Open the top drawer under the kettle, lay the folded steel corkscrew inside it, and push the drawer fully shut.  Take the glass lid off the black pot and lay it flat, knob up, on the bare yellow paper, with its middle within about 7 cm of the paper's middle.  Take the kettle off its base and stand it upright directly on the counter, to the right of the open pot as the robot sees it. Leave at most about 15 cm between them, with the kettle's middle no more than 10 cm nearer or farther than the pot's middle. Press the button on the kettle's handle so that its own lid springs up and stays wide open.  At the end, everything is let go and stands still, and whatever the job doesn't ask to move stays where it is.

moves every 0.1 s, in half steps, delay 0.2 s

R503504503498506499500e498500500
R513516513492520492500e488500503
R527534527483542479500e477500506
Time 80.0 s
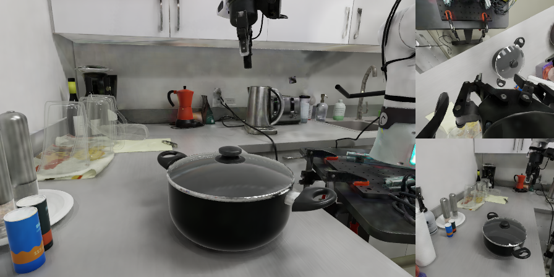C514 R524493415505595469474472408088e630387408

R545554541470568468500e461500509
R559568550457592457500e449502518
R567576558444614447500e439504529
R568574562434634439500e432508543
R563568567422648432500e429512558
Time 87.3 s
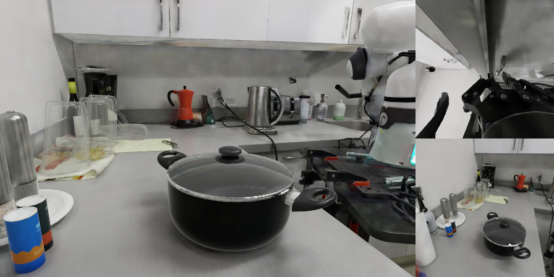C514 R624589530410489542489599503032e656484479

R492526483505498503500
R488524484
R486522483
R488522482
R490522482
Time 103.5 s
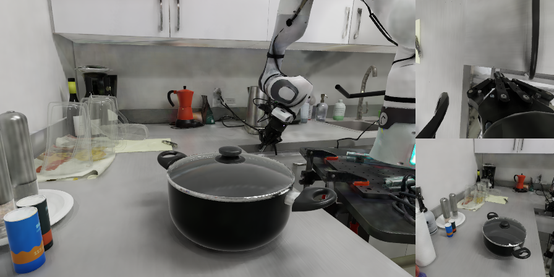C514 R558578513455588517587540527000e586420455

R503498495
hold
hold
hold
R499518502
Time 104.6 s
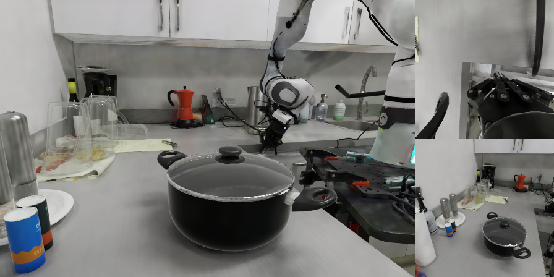C514 R558581510454587515587541526000e585422456

R508528473506486480500
R514524447507478470500
R521520423508474463500
R521518423505478468500
R526520403502476465500
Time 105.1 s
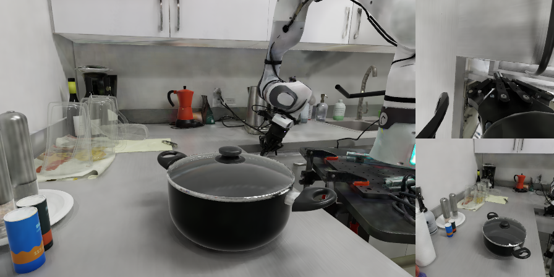C514 R559585508460590515588534532000e582424455

R531520390500472463500
R531516404498476467500
R533516398498476466500
R534514393500474463500
R530512411501478469500
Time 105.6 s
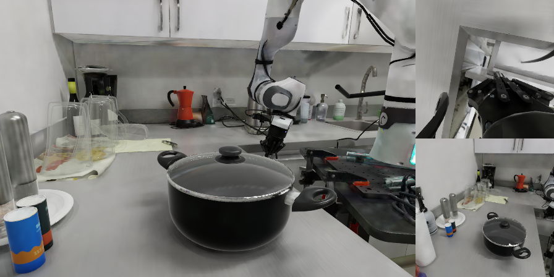C514 R561586495476596513588516545000e575423448

R531510404500476467500
R534510400500474465500
R530510417501476469500
R530510417501478469500
R530512417500478467500
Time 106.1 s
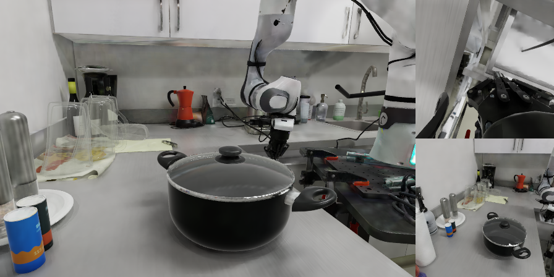C514 R565586481492599512583500556000e569423439

R527514438500482475500
R520514456500488482500
R516494482499494488500
R511470502498496492500
R502434510499498494517
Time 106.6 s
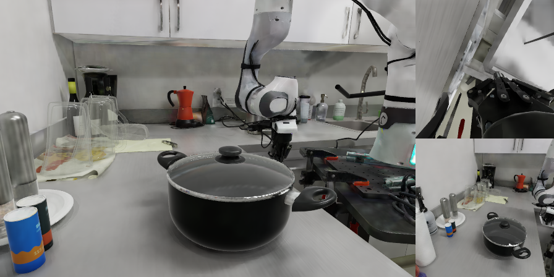C514 R568585470504599513576489564000e566423433

R491402514498498499517
R481368515499498502539
R477346516501496504530
R478348513501496504540
R481360507500496502532
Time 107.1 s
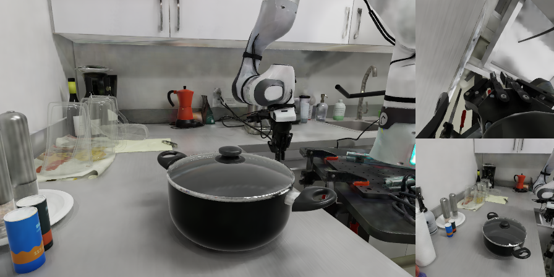C514 R567573470508599512576486564025e578417443

R485408499499496502523
R488450495498496500514
R492482492498496500505
R495496489
R495498489
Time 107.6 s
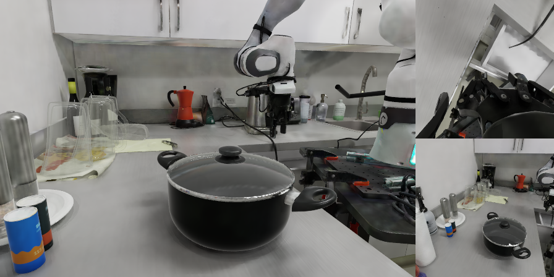C514 R565553472506599514576487564062e593406444

R494498493
R493498497
R496498501
R497498503
R497500505
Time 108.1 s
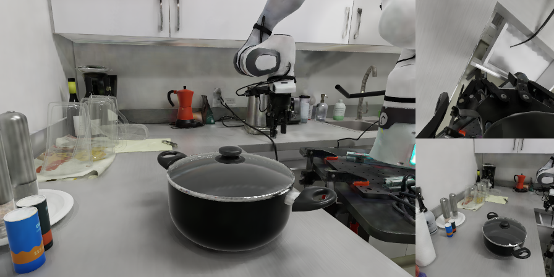C514 R565553471506599513575487565062e594406443

R495500505
R495500503
R494502501
R498502500
hold
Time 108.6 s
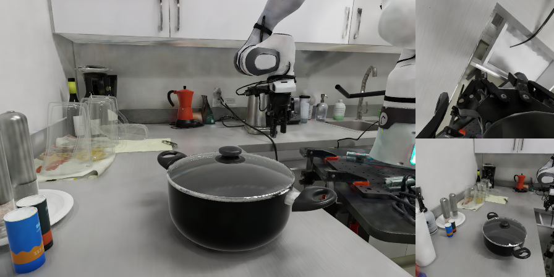C514 R565552471506599513575487565062e594406444

R500504498
R500504498
R496504501e497504507
R482506512501494504500e496506507
R464508529504488507500e494508508
R440510549507480513500e490512511
R414514570511470520500e487516513
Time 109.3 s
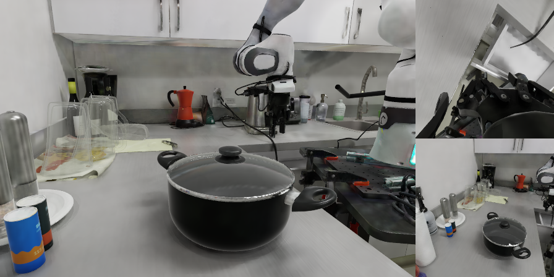C514 R563552472505599513574488566062e594406444

R389518586514462523500e481522515
R369518597517454527500e476526518
R350514605521448530500e469532518
R330510608524442531500e465536518
R317504603524436531500e461540517
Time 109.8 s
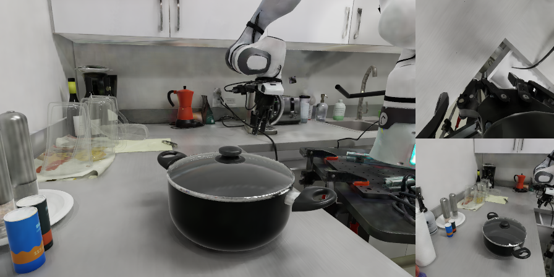C514 R546553485489597519561491579062e592409447

R304498594526432531500e455546517
R296490591527424528500e453550517
R289482591533418527500e451554518
R278478579535408527500e451558518
R279478556536404522500e446564515
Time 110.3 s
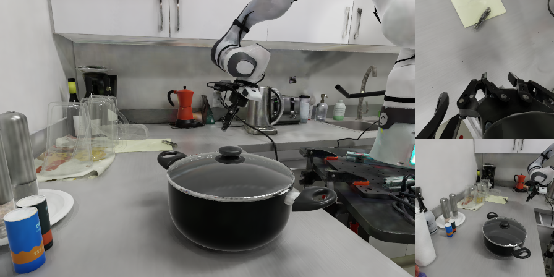C514 R513551504461589525526485595062e586415450

R296482534537404516500e443566511
R314488515540402511500e443568509
R331494499541400507500e444570505
R348502484541400501500e445572503
R368512472542398494500e445574501
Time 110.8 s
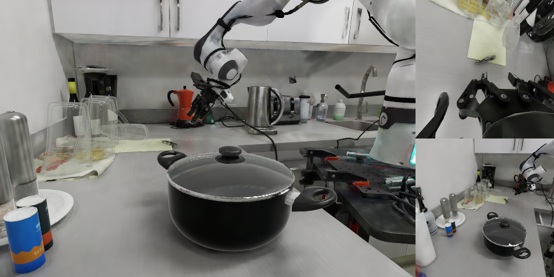C514 R475543515437576513472461588062e579424453

R388526463542400488500e446576496
R411538455543400482500e447576494
R434550454542402476500e448576490
R455558457542406469500e452576487
R475564465541410466500e454574486
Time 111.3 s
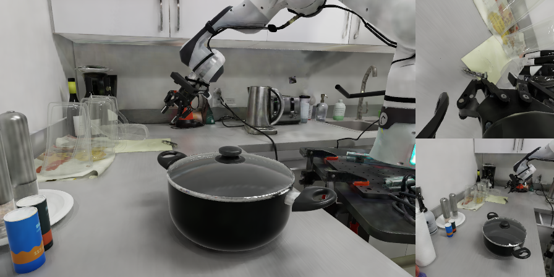C514 R453542511437577493428444540062e571435453

R494568473542414461500e457572483
R508568482542420459500e461570483
R519566492539428458500e463566482
R529560499539434456500e467564481
R534554506537440456500e469560481
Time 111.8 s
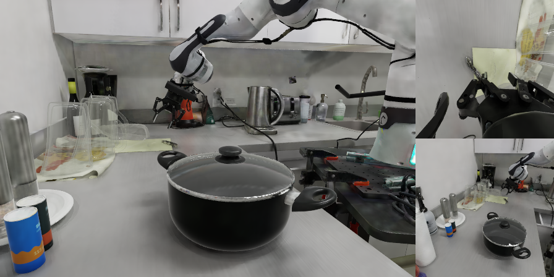C514 R448550506458590486412456480062e564446451

R536546514535448457500e473554480
R537540518534456459500e475550481
R536532520530462462500e479546482
R535528518525470467500e482538484
R530522515520478473500e484532485
